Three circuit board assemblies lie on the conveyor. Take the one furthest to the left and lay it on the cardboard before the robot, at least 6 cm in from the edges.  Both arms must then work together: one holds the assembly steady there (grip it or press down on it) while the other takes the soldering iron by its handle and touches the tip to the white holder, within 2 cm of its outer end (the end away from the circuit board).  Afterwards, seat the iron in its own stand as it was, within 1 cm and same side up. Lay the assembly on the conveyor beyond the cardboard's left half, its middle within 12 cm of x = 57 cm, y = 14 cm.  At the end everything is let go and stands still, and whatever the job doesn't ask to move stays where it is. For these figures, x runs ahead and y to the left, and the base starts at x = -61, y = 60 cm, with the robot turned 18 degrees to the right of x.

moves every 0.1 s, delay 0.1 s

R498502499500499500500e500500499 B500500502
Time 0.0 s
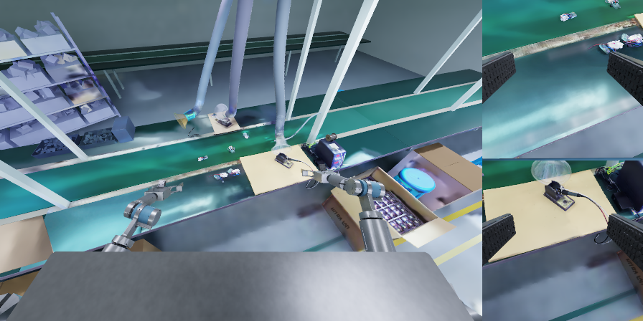C549 R601686394500567574600500501092e606639250 L408699381502567574600499499093e399641235 E500548

R488506496499496499500e499501498 L498503498
R478515490497492499500e497502496 L498504498
R468522485496489499500e495502493 L497504498
R460528479496487499500e494503490 L497503499
R454531473496484499500e493503487 L498503498
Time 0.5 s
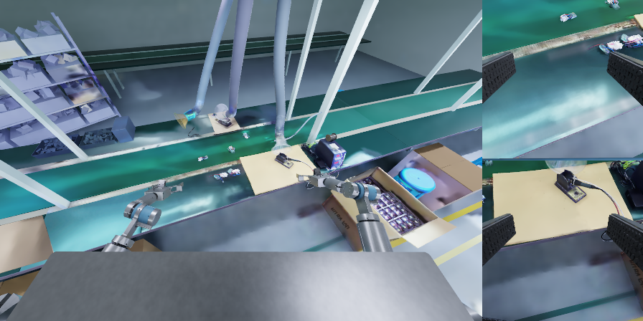C549 R590696388491571569599497516092e604640248 L408699381502567574600498499093e399641235 E500548

R449534468496482499500e493503486 L499502499
R444535464496480499500e492503486 L499502499
R441533459496479500500e491503485
R441531456497479501500e491502484
R440529453498479502500e490502483
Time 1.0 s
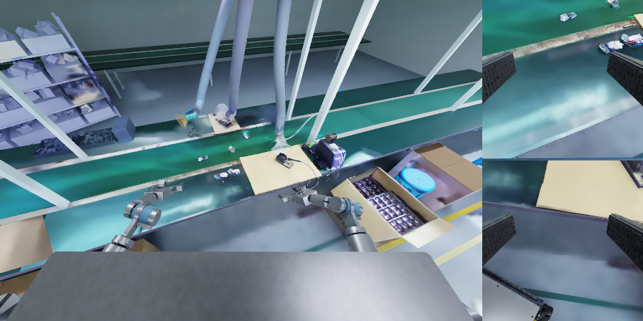C549 R564713370471576557587497549092e600641241 L408699381502567574600498499093e399641235 E500548

R441525451499480503500e490502483
R444522451500480503500e491501483
R447518452501481503500e491501484
R451513456501484504500e492500485
R456510458502486504500e492500486
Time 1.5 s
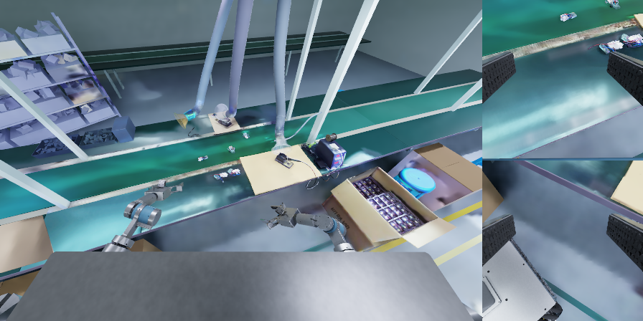C549 R534727344449575541563500578092e595642232 L408699381502567574600498499093e399641235 E500548

R462508463503487504500e493500486
R468505468502489504500e494500490
R475503474501492503500e495500492
R481501482501495502500e496500494
R489500490501497502500e498500496
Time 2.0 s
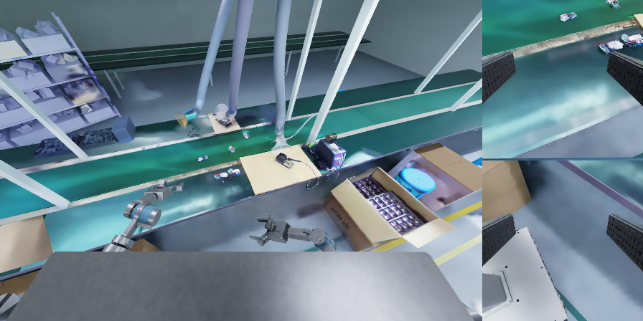C549 R517731326437571532545500589092e592641226 L408699381502567574600498499093e399641235 E500548

R495499497e499500499
R498498501
R498497502
R498498501
R498498501
R498498501
hold
B504498499
B509496498
B514495497
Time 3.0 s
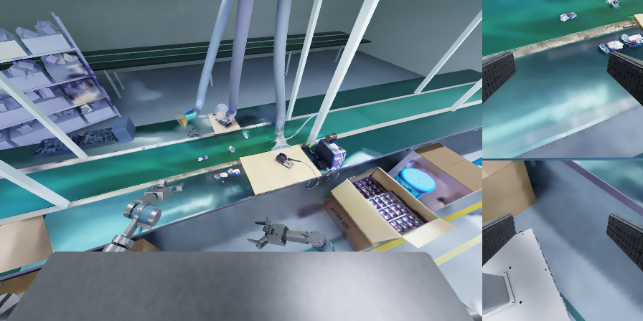C549 R515731324436570531543500590092e591641225 L408699381502567574600498499093e399641236 E500548

B517493496
B518492496
B518492495
B518492495
B518492495
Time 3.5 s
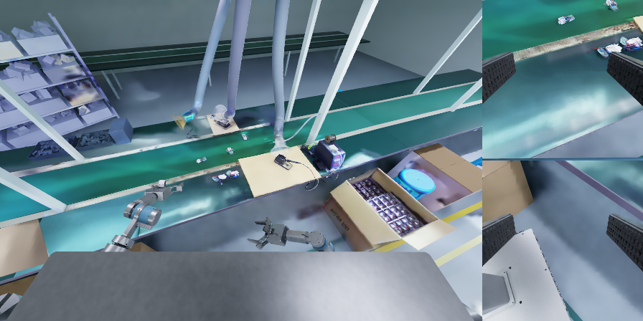C549 R515731324436570531544500590092e591641225 L408699381502567574600498499093e399641235 E500548

B518492495
B518492495
B518492495
B518492496
B518492496
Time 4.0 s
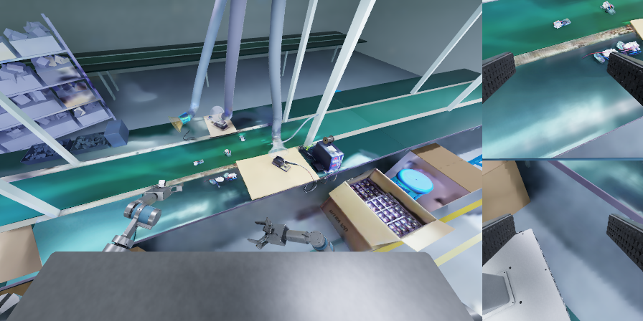C549 R515731324436570531543500590092e591641225 L408699381502567574600498499093e399641235 E500548

B518492495
B518492495
B518492495
B518492495
B518492495
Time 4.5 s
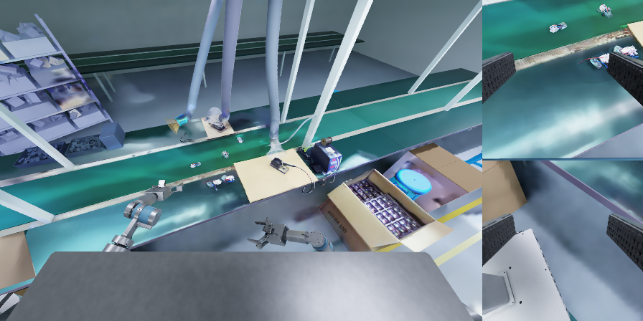C549 R515731324436570531543500590092e591641225 L408699381502567574600498499093e399641235 E500548

B518492495
B518492495
B518492495
B518492496
B518492496
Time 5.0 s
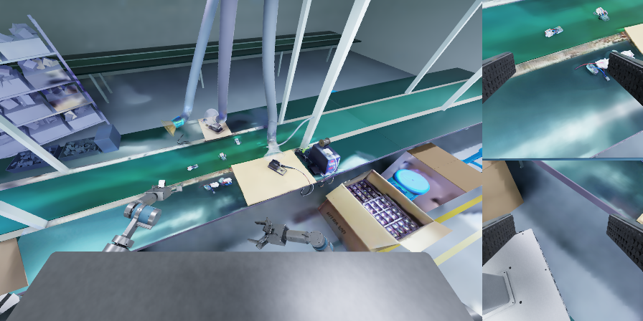C549 R515731324436570531543500590092e591641225 L408699381502567574600498499093e399641235 E500548

B518492495
B518492495
B518492495
B518492495
B518492495
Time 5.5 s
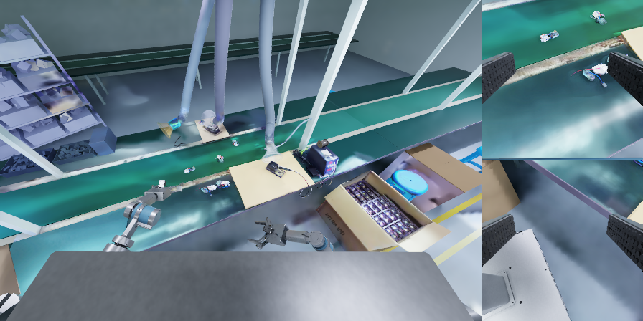C549 R515731324436570531543500590092e591641225 L408699381502567574600498499093e399641235 E500548

B518492495
B518492495
B518492496
B518492496
B518492495
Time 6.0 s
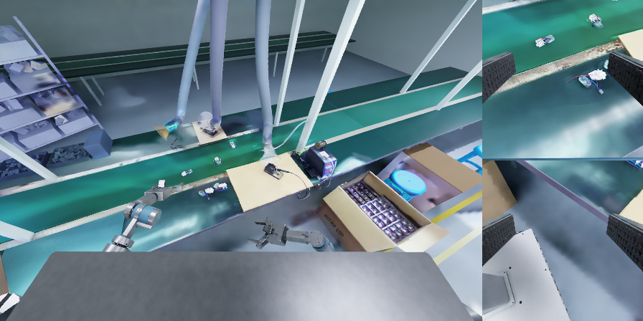C549 R515731324436570531543500590092e591641225 L408699381502567574600498499093e399641235 E500548

B518492495
B518492495
B518492495
B518492495
B518492495
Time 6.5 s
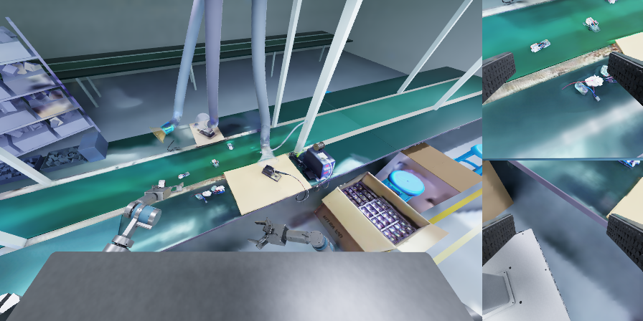C549 R515731324436570531543500590092e591641225 L408699381502567574600498499093e399641235 E500548

B518492495
B518492495
B518492496
B518492496
B518492495
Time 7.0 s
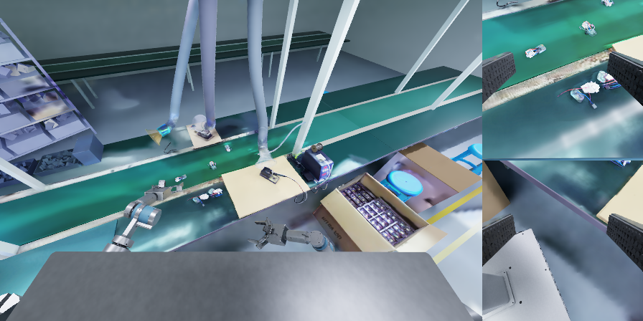C549 R515731324436570531543500590092e591641225 L408699381502567574600498499093e399641235 E500548

B518492495
B518492495
B518492495
B518492495
B518492495
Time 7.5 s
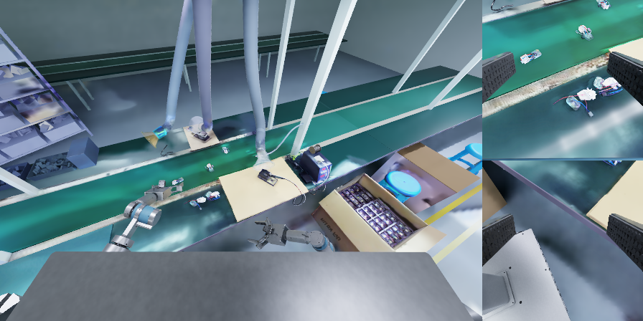C549 R515731324436570531543500590092e591641225 L408699381502567574600498499093e399641235 E500548

B518493495
B518493496
B518492496
B518492495
B518492495
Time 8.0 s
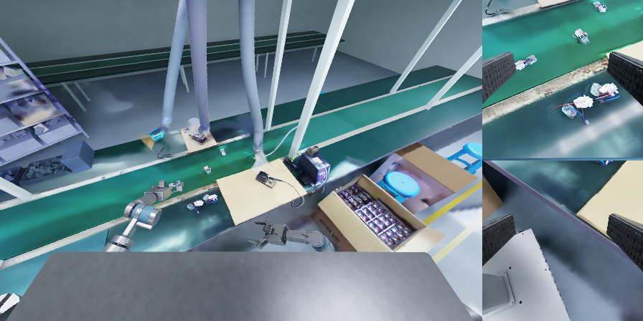C549 R515731324436570531543500590092e591641225 L408699381502567574600498499093e399641235 E500548

B518492495
B518492495
B518492495
B518492495
B518492495
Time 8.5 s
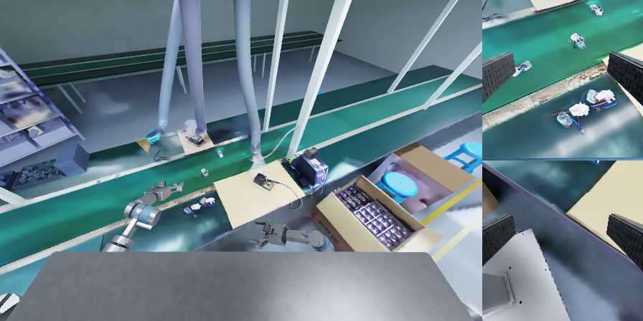C549 R515731324436570531543500590092e591641225 L408699381502567574600498499093e399641235 E500548

B518492496
B518492495
B518492495
B518492495
B518492495
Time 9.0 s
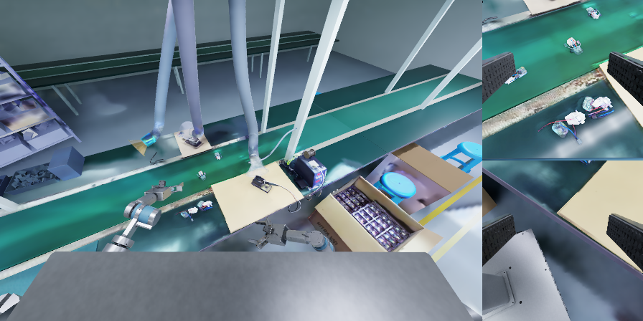C549 R515731324436570531543500590092e591641225 L408699381502567574600498499093e399641235 E500548

B518492496
B518492495
B518492495
B518493495
B518493495
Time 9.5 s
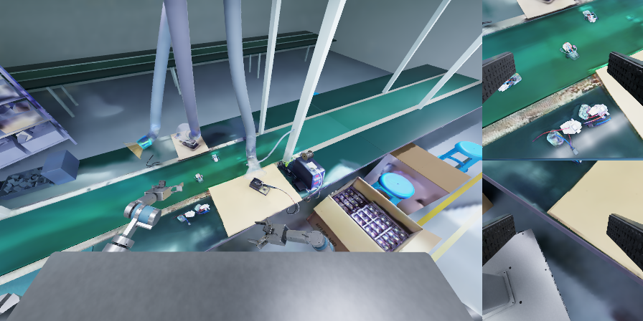C549 R515731324436570531543500590092e591641225 L408699381502567574600498499093e399641235 E500548

B518493495
B518492495
B519492496
B519492496
B519492495
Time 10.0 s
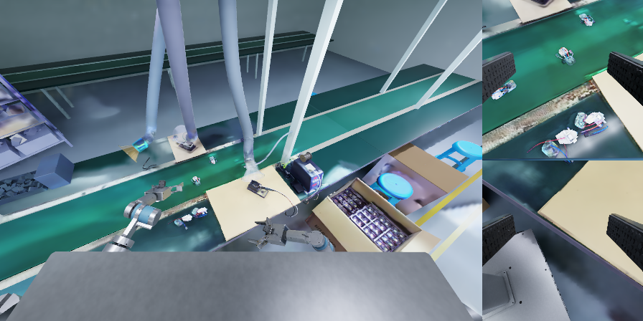C549 R515731324436570531543500590092e591641225 L408699381502567574600498499093e399641235 E500548

B518492495
B518492495
B518492495
B518492495
B518492495
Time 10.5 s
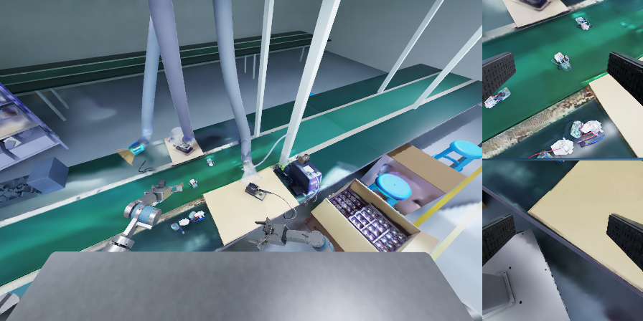C549 R515731324436570531543500590092e591641225 L408699381502567574600498499093e399641235 E500548

B518492495
B518492495
B518492495
B518492496
B518492496
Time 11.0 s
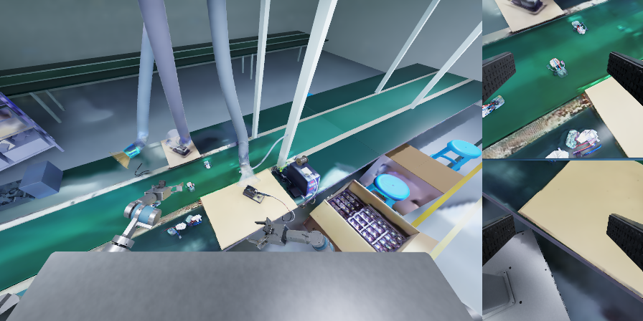C549 R515731324436570531543500590092e591641225 L408699381502567574600498499093e399641235 E500548

B518492495
B518492495
B518493495
B518493495
B519493495
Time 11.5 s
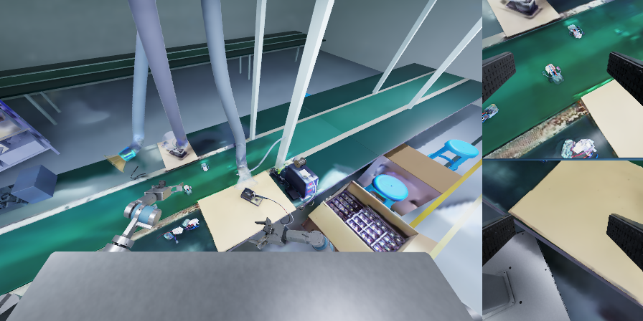C549 R515731324436570531543500590092e591641225 L408699381502567574600498499093e399641235 E500548

B519492495
B519492495
B518492496
B518492496
B518492495
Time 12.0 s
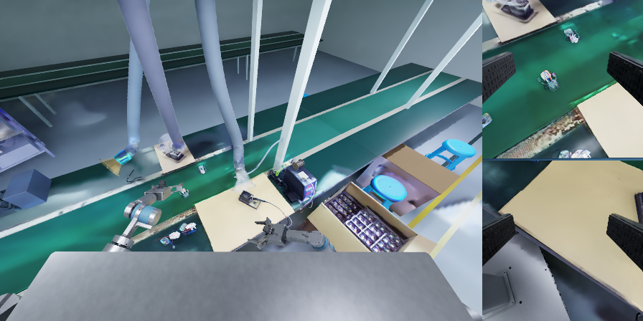C549 R515731324436570531543500590092e591641225 L408699381502567574600498499093e399641235 E500548

B518492495
B518492495
B518492495
B518492495
B518492495
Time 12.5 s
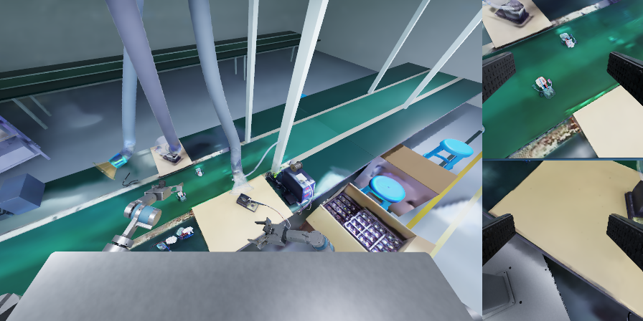C549 R515731324436570531543500590092e591641225 L408699381502567574600498499093e399641235 E500548

B518492495
B518493495
B519493495
B519493495
B519492496
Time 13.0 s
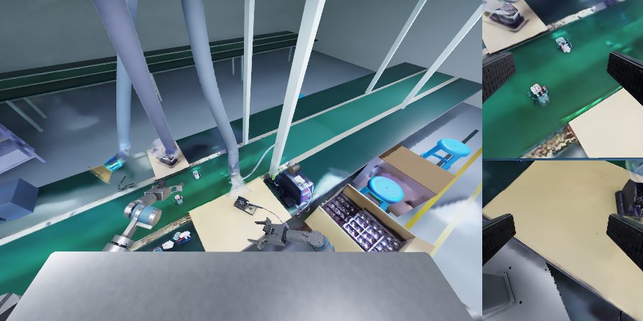C549 R515731324436570531543500590092e591641225 L408699381502567574600498499093e399641235 E500548

B518492496
B518492495
B518492495
B518492495
B518492495
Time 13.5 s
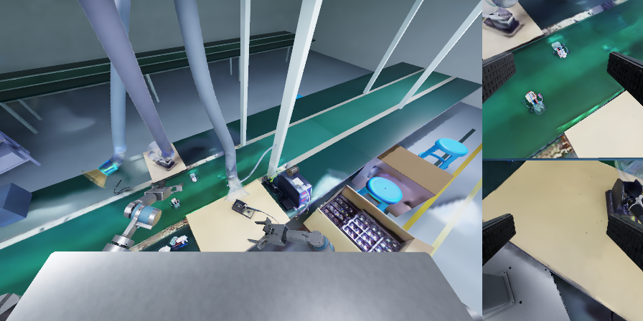C549 R515731324436570531543500590092e591641225 L408699381502567574600498499093e399641235 E500548

B518492495
B518492495
B518492496
B519492495
B519493495
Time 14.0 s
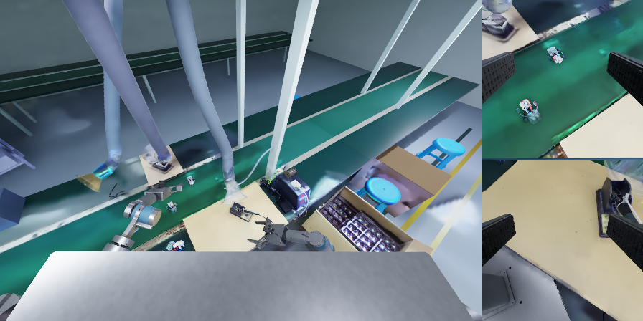C549 R515731324436570531543500590092e591641225 L408699381502567574600498499093e399641235 E500548

B519493495
B518493495
B518492496
B518492496
B518492495
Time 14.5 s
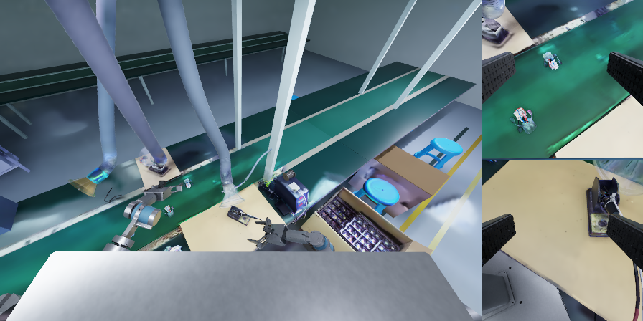C549 R515731324436570531543500590092e591641225 L408699381502567574600498499093e399641235 E500548

B518492495
B518492495
B518492495
B518492495
B519492495
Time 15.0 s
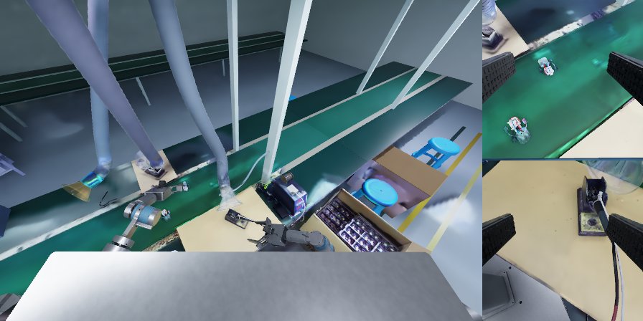C549 R515731324436570531543500590092e591641225 L408699381502567574600498499093e399641235 E500548

B519493496
B519493495
B518493495
B518492495
B518492495
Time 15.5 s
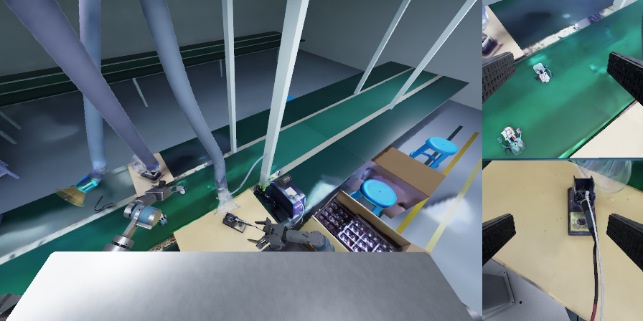C549 R515731324436570531543500590092e591641225 L408699381502567574600498499093e399641235 E500548

B518492496
B518492496
B518492495
B518492495
B519492495
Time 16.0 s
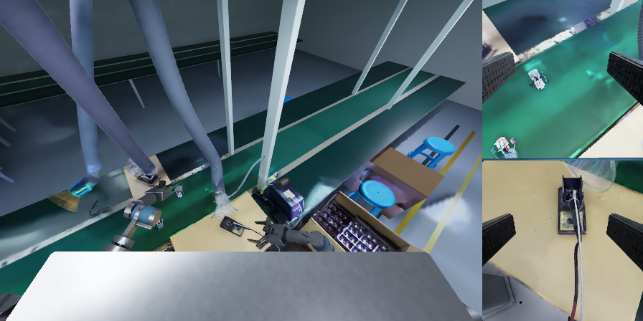C549 R515731324436570531543500590092e591641225 L408699381502567574600498499093e399641235 E500548

B514494497
B509496498
B505498499
hold
hold
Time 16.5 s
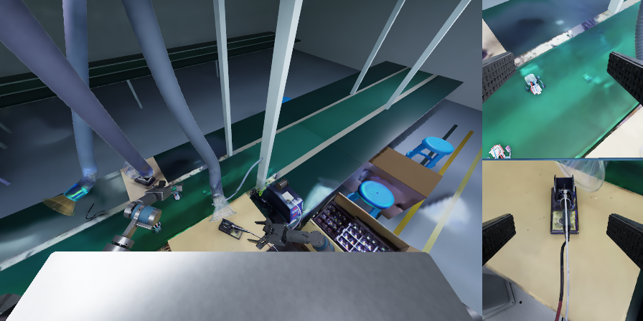C549 R515731324436570531543500590092e591641225 L408699381502567574600498499093e399641235 E500548

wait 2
L499503500499501501500e499500501
L496511497498502502500e496500503
L492523493495504504500e493499503
L487533490492507507500e490499507
L482541486491508508500e486498508
L475547482490509509500e483497509
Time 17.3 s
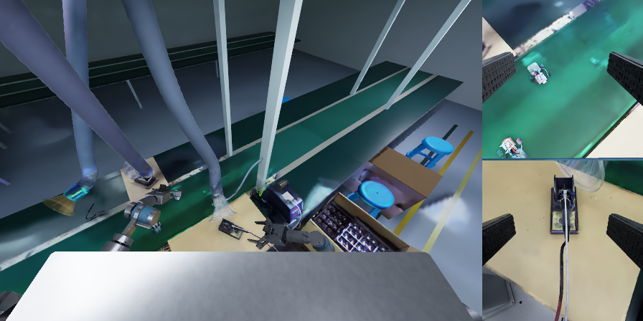C549 R515731324436570531543500590092e591641225 L404711377502574568599506490093e396641238 E500548

L468550477488511510500e482496511
L461552472486511510500e480495513
L454552468485511510500e478494514
L447550463485511509500e477492515
L442545459485511508500e476491514
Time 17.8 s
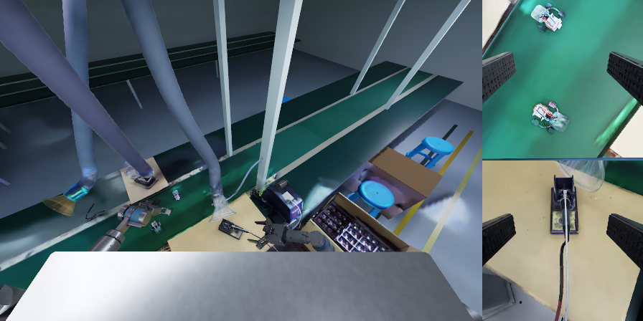C549 R515731324436570531543500590092e591641225 L380743359498590544590520462093e384637245 E500548

L440540454484510506500e475490515
L438532454485509505500e475488515
L436526452486508504500e475487514
L439520451487506502500e477486514
L442513453489505501500e478486513
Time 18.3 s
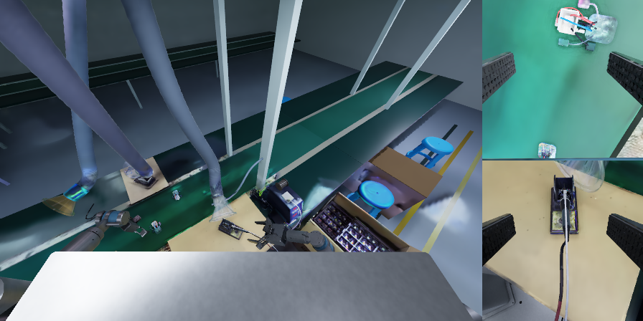C549 R515731324436570531543500590092e591641225 L350759336495598521580516442093e372632251 E500548

L446507454490504500500e478485512
L451502457492503499500e480485511
L458498462494502498500e482486510
L465497465494502498500e484486510
L470495472496501498500e485487509
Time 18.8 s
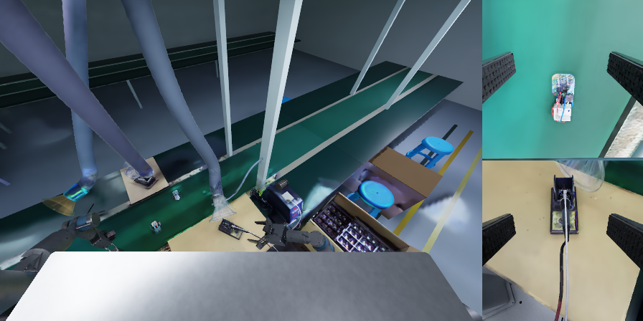C549 R515731324436570531543500590092e591641225 L323762312497600505575505434093e362625257 E500548

L476495476497500498500e488489506
L481494482e491491504
L487496487499500499500e494494501
L493498493e496495504
L497499498e498498501
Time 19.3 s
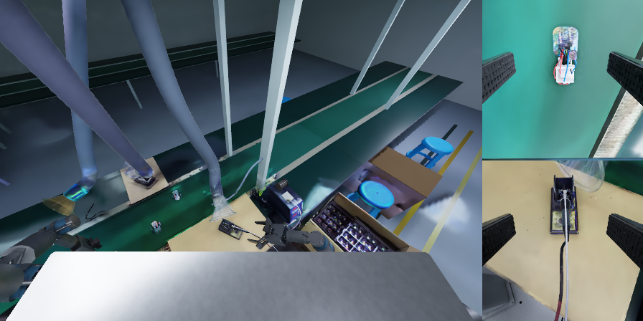C549 R515731324436570531543500590092e591641225 L312759301500600500574500433093e356620260 E500548

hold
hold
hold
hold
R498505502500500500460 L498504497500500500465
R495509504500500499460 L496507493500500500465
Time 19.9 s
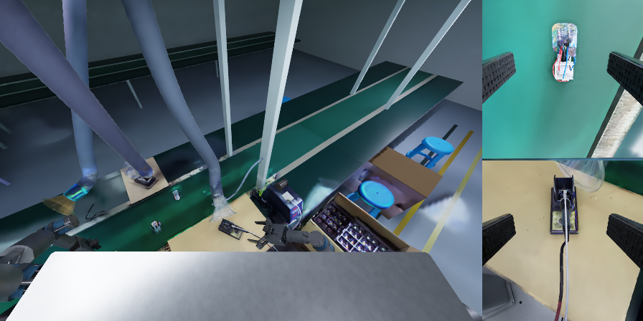C549 R515732324436570531543500590087e591641225 L312760301500600500574500433088e356619260 E500548

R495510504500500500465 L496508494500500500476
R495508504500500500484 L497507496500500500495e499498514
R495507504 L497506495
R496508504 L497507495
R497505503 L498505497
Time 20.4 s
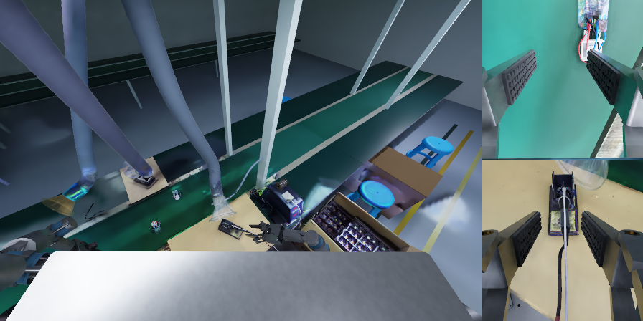C549 R512735326436570531544500590045e589641228 L310762298500600501574500433056e356616267 E500548

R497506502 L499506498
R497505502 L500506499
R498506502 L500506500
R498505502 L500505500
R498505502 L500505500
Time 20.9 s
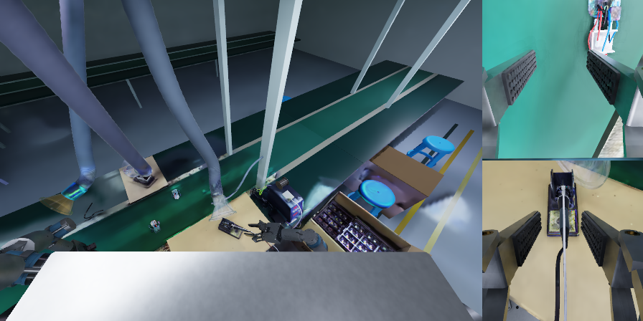C549 R511735327436570531543500590045e588641230 L310762297500600500574500433056e356616267 E500548

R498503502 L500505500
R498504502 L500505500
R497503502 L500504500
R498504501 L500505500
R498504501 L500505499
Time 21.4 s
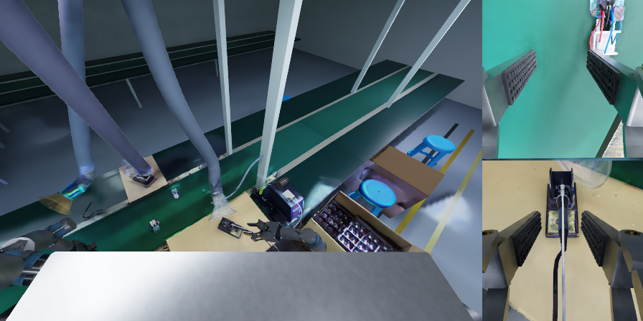C549 R510735328436570531543500590045e587641231 L310762298500600501574500433056e355615267 E500548

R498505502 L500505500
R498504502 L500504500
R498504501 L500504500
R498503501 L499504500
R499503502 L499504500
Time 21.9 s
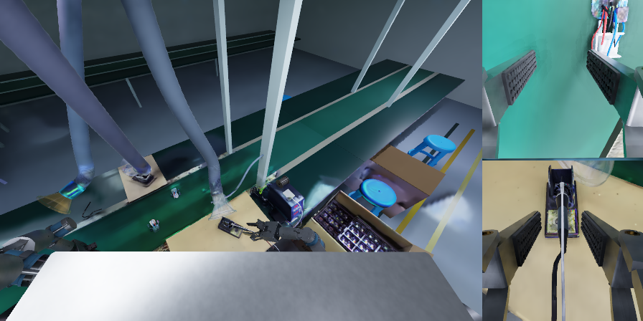C549 R509735329436570531544500590045e587641231 L310762298500600501574501433056e355615267 E500548

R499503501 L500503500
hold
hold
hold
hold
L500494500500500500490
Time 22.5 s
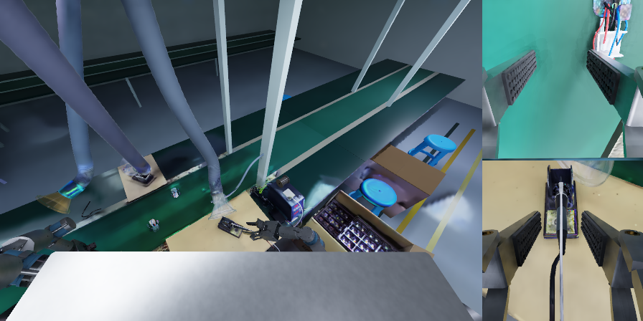C549 R508734329436570531544500590045e586641232 L310762298500600501574500433056e355615267 E500548

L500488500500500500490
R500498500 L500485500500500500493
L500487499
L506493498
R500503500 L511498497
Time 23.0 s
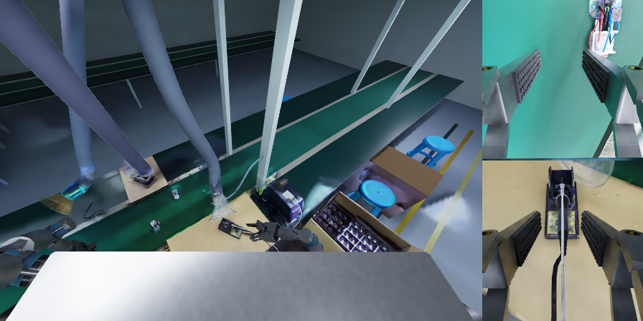C549 R508740329436570531543500590045e585641234 L310762298500600501574501433046e355616267 E500548

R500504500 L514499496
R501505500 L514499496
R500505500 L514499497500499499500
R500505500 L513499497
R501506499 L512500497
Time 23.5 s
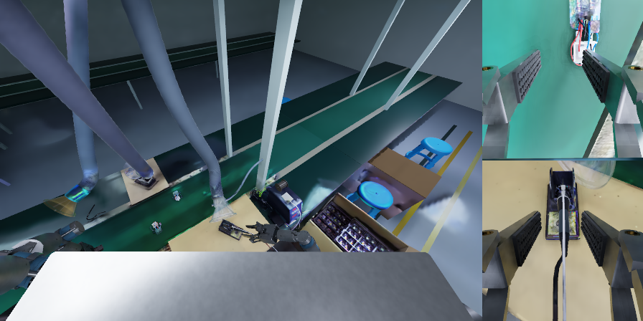C549 R508745328436570530543500590045e584641237 L317768296500600501574500433046e358618267 E500548

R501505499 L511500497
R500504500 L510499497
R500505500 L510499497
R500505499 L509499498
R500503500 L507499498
